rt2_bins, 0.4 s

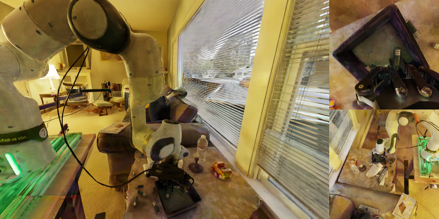R 514 -27 50, 2 0 -100, -88 48 -2, 26. Camera 357 -489 587, 24 93 -28, 97 -25 2

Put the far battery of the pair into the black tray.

0 82 129 133 128 128 143 158
